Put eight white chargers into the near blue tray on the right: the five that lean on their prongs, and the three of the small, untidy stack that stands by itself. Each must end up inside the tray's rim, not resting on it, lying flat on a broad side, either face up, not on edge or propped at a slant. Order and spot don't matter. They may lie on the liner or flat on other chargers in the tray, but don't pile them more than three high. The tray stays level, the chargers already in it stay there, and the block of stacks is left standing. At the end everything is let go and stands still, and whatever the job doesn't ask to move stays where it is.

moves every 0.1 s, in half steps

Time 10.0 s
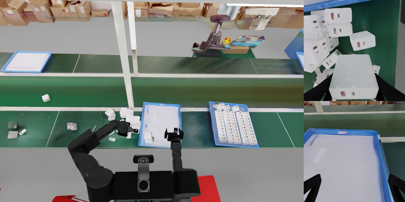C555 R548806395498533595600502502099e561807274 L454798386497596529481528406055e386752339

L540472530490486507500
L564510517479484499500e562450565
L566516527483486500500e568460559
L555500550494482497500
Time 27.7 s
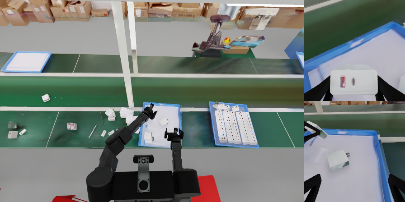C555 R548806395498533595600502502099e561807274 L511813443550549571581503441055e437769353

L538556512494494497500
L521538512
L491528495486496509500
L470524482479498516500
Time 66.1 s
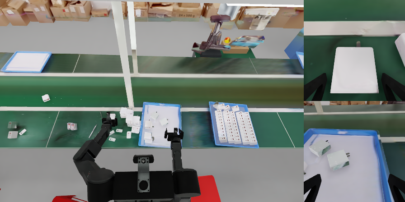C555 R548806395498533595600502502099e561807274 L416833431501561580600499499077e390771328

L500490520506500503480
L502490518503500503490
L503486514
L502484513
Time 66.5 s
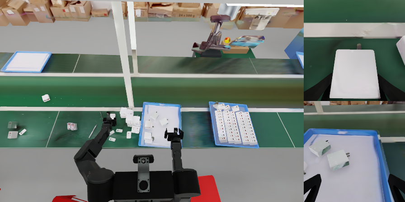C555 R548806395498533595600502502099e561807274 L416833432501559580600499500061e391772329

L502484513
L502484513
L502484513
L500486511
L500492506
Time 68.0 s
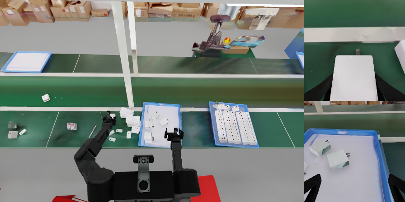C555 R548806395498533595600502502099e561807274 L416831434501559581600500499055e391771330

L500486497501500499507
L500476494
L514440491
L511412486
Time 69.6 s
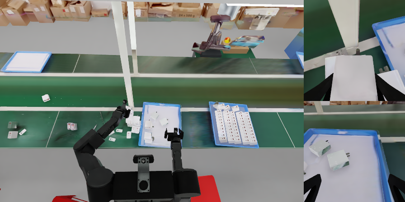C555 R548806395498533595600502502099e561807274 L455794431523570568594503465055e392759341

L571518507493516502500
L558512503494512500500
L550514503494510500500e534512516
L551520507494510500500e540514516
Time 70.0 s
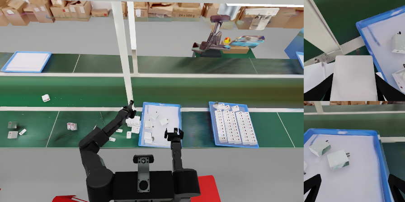C555 R548806395498533595600502502099e561807274 L466797430528573563590503456055e398759345

L565528510494510500500
L551520505496508499500
L544516509497504500500
L550522512497506500500
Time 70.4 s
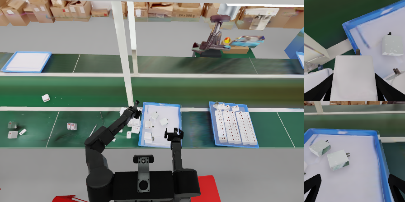C555 R548806395498533595600502502099e561807274 L477802432532575558587501451055e407761349

L567528511497508500500
L551518505497506500500
L545518508499504501500
L548522516499504501500
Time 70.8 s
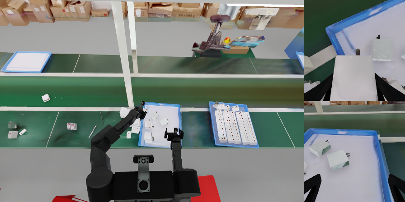C555 R548806395498533595600502502099e561807274 L488806432535575556585500447055e415762352

L563530516
L552520506497504500500
L547520506
L546524516
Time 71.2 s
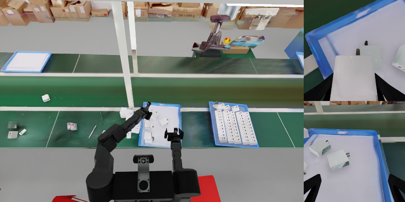C555 R548806395498533595600502502099e561807274 L500812434536576554583500444055e427762355

L550532517499500501500
L550524506
L531522508e544504503
L517522511
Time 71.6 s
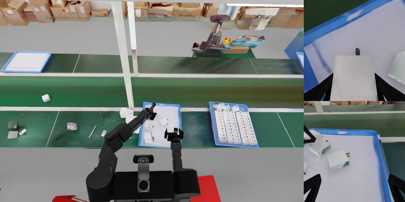C555 R548806395498533595600502502099e561807274 L509817436536577553582501443055e437762357

L516526507
L518520504
L516516504
L511514503
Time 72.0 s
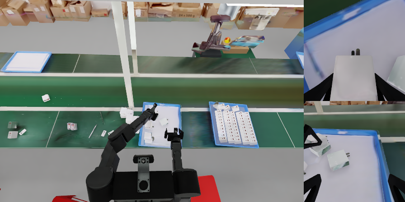C555 R548806395498533595600502502099e561807274 L512820436536577553583500444055e442763357

L507508504
L503510500
L498514496
L496518490
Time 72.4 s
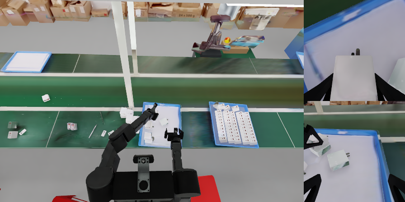C555 R548806395498533595600502502099e561807274 L512820437536576554583501444055e443762358

L496518490
L496514493497500500527
L496514493497500500527
L496512496497500500517
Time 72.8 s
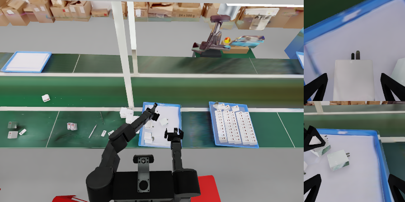C555 R548806395498533595600502502099e561807274 L512820437536576554583501444079e443762358

L497512494
L494512494
L496510496
L497510494
L497510494
L498510496
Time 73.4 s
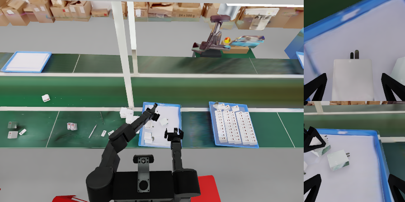C555 R548806395498533595600502502099e561807274 L513821437536576553582500443082e443762357

L500506497
L499504499
hold
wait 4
R492494500500500500487 L497488497
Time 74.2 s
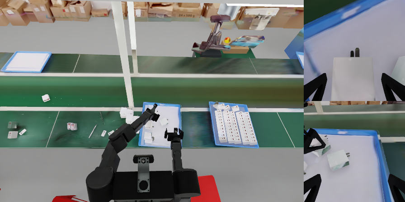C555 R548806395498533594600502501096e561807275 L512822436536577553582500443082e442763357

R480486500499498499487 L493476493
R459474499496492496494 L483452483
R443456501497488494500 L466440478504502498500
R451450505501488496500 L470444482507502496500
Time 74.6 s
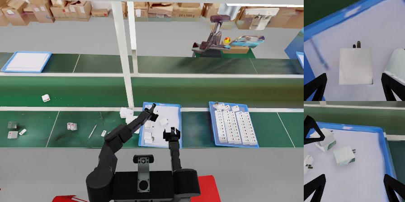C555 R542805394495539592600498506086e560808277 L508815433535577553582501443082e434764356

R451454502500486494500 L466452478506504494500
R449462498494482489500 L460456470504506496500
R442456500496480490500 L443456470504504496500
R465460505501488493500 L457470484
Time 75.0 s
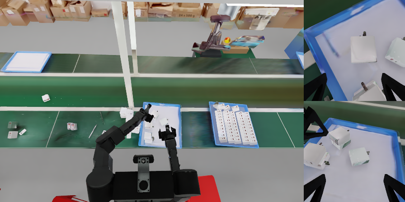C555 R532801393488546588598494517086e560808281 L500809428537576553581501442082e422765353

R468466502501488493500 L461472482504504496500
R456476497495484487500 L456474474504506496500
R446466498497480486500 L437472467504504496500
R466468501501486493500 L447482483
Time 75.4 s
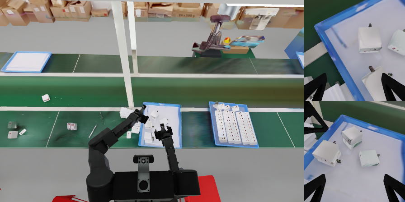C555 R523797392482551584595488528086e560807287 L488805423539575554581501441082e410765348

R469474501501488493500 L454482481503502497500e454508470
R462484494495484487500 L454476475504506496500e448508464
R448476497497478486500 L437478470506504497500
R469476501500486492500 L440486487
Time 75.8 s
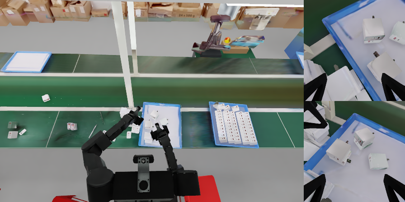C555 R515796391476556579590483539086e559807292 L478803419541573554579500439082e400766341

R470482499500488492500 L447484486504500498500
R462490494498484487500 L451480476504506496500
R449488495498480487500 L436482469504506496500
R469490501500486492500 L440490487
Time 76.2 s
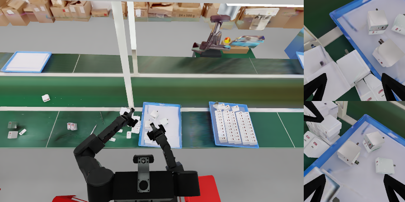C555 R508795390473560575584477549086e559806297 L467801415544572554578500437082e390764335

R469494501498488490500 L446490487
R460502495494484486500 L451482478504504496500
R449502498495480485500 L434484473506504497500
R466504501497486492500 L439492486
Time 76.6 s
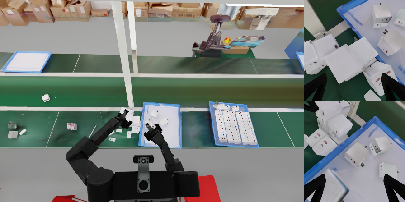C555 R502794389471564571577471557086e559805302 L459800411546570554576500435082e382762329

R465508499497486492500 L447490486
R459512497495484487500 L453484477504506496500
R449510498494482486500 L432486473504504498500e455482449
R463504501497488492500 L435494487e468488461
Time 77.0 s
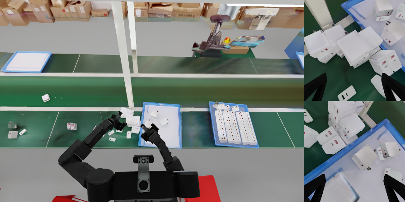C555 R495796388470569566568467566086e557804308 L446799407547569555575500434082e374758320

R463506501497486492500 L447490488501500499500
R462514497494484486500 L446488481504504496500
R452514498495482485500 L418492479
R462508499497488492500e494488533 L436494486
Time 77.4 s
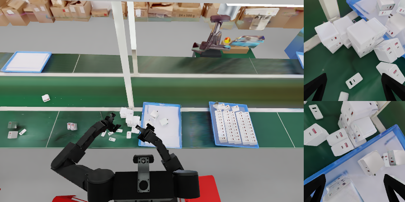C555 R488798387469573561558463573086e555802313 L435798402549568555575500433082e368753313

R466510498497488489500e498486534 L449490487501500499500
R467516499497484483500 L447488483504504496500
R463518501495482482500 L416496478501500501500
R475514501497488489500 L428498489
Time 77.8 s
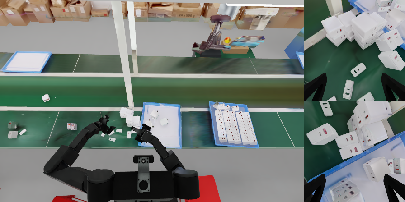C555 R483801386471577556546460579086e554800319 L425796398552567554572500431082e363748307

R467512499498488490500 L439494491501496501500
R463516495495484485500 L443490481503502497500
R455516498495482482500 L422496475501500499500
R468508502498488490500e492480537 L428496489e484480468
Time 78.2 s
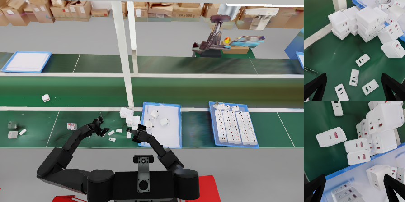C555 R477803385473581552535458583086e552798323 L417795395555564553570499429082e360743302

R467516499497488489500e494476541 L436494489e488484472
R467524499495482479500 L442492480
R472526503495484479500 L437496479
R465526502497484480500 L438494490500494503500
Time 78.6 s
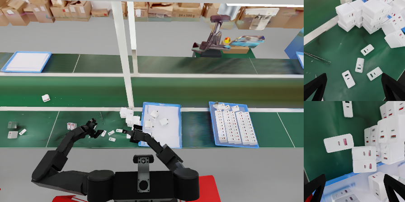C555 R471807385477585548520456588086e549793331 L405795391554565554571499430082e357739296

R455524495495480479500 L463492495
R460520498495484482500e475466546 L477496495
R469516503497492489500e485470538 L482496496
R483518506501494490500 L486496500
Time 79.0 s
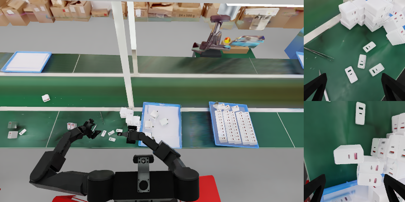C555 R464809384481588544508457590086e545789338 L402795389554565554571499430082e357737295

R484520502498496493500 L492494503
R480514498498496496500 L493494502
R479506502500498497500e489480523 L493494502
R483506503501498496500e493476527 L493494502
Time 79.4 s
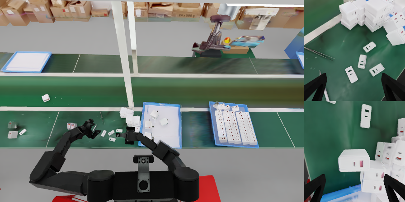C555 R460812383482589542505458590086e543787340 L401794390554564554572499430082e357737295

R489508506501496493500 L493496502
R493514504500498494500 L496498502
R492510503
R492502500e498484517
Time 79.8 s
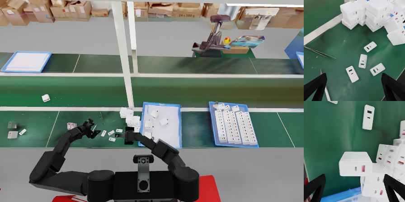C555 R460814383484589542503458591086e542785341 L401794390553564555572499430082e357737295

R494498503e499484516
R502498507
R506502506
R504502507
R504502504
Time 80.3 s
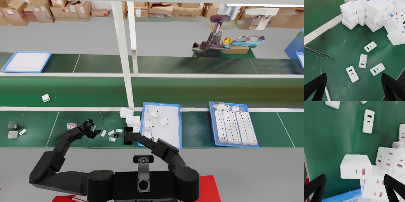C555 R458814383483589542502458591086e542784343 L401794390553564555572499431082e357737295

R504502504
R502500504
R503500503
hold
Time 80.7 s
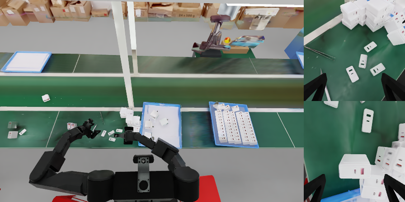C555 R458814383483589542502457590086e542783343 L401794390553564555572499431082e357737295

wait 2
R500518508
R502530516
R507536515
R506530511
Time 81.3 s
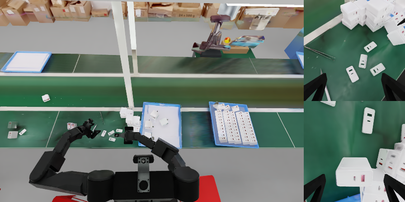C555 R458818385482589542502458591086e542783344 L401794390553564555572499431082e357737295

R504524510e503484514
R503520508e503482517
R507518510
R507520507
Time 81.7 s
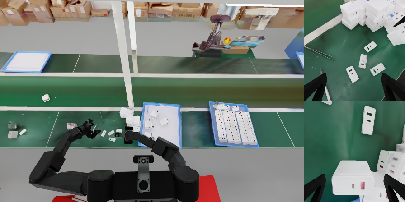C555 R457821387482589542502457590086e542781346 L401794390553564555572499431082e357737295

R506520506498500496476
R506520506500500497476
R502512504500500500489
R501506499e502494507
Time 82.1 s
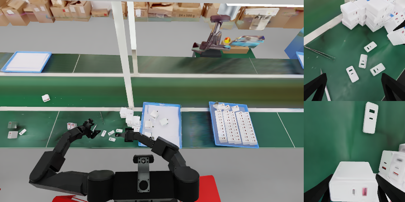C555 R458823388483589542502458591060e542781346 L401794390553564555572499431082e357737295

R501504499e502494507
R504502501
R507504501
R506504500
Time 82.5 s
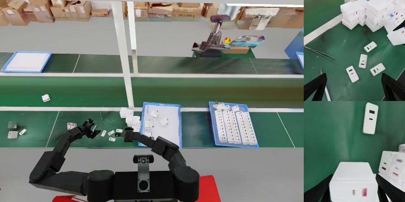C555 R458824388483589542502457590061e542780347 L401794390553564555572499431082e357737295

R503504500
hold
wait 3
R500500500500500500495
R500500500500500500495
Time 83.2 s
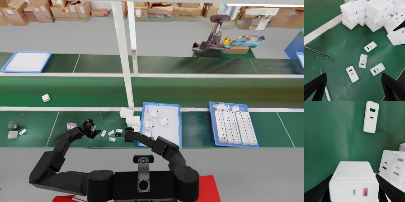C555 R458824388483589542502457590060e542780347 L401794390553564555572499431082e357737295

R500500500500500500495
R500500500500500500495
R500500500500500500495
R500500500500500500495
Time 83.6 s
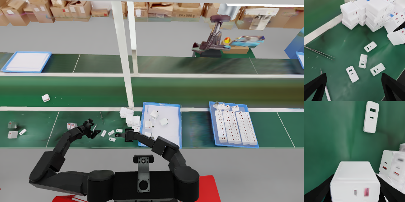C555 R458824388483589542502457590055e542780347 L401794390553564555572499431082e357737295

R500500500500500500495
R500500500500500500495
R500486497500500500508
R500474494500500503500
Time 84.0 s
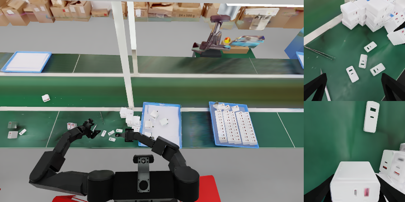C555 R458824388484589542502458591055e543780347 L401794390553564555572499431082e357737295

R501444490498498517500
R501416484496496530500
R514394488497498538500
R521390484495496543500
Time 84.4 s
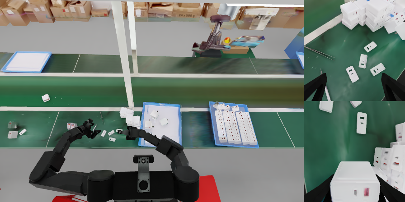C555 R461810387468587537509464593055e552780346 L401794390553564555572499431082e357737295

R542394493497498544500e585494493
R556404496495498543500e593492487
R571428510498500531500
R563440516496502530500
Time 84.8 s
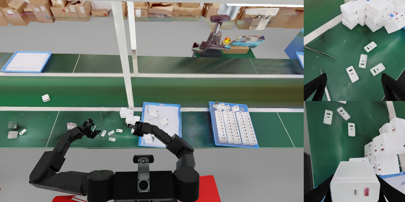C555 R473795388446578532518473595055e568778344 L401794390553564555572499431082e357737295

R557454510493500527500
R535472504499500516500
R543488508497504514500
R547490503493500521500
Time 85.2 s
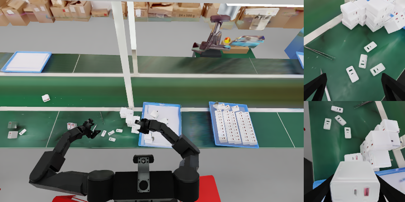C555 R480790391437572530521479595055e576777341 L401794390553564555572499431082e357737295

R574496515492504523500
R561500517495506514500
R554516516492508511500
R550524509489504520500
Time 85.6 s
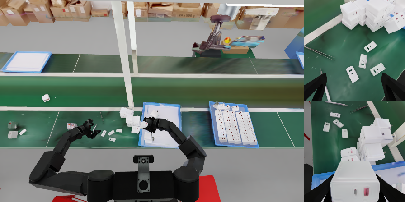C555 R491789393427562528525487596055e587776335 L401794390553564555572499431082e357737295

R571536518488508519500
R564534520490510510500
R551536513492508509500
R542540502492504514500
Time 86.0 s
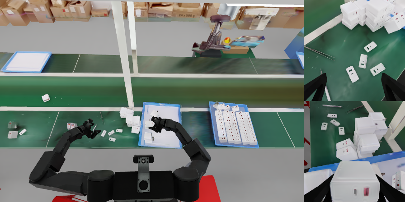C555 R501794396423557528529493595055e593776331 L401794390553564555572499431082e357737295

R560558504490508513500
R552550506490508507500
R542552499494506500500
R531554491
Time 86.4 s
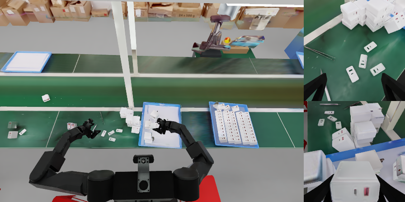C555 R510803397420552528532499595055e597777325 L401794390553564555572499431082e357737295

R539570485
R535558489496502499500
R527556490
R515556484
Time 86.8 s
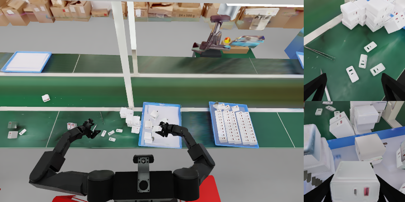C555 R516814396420552529532498595055e598778322 L401794390553564555572499431082e357737295

R514564477
R509554479
R510538484
R511530486
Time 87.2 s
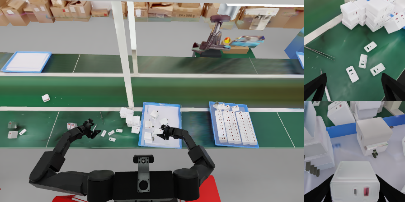C555 R519822394420552529533499594055e598780320 L401794390553564555572499431082e357737295

R514528486
R512524487
R512526487
R515530487
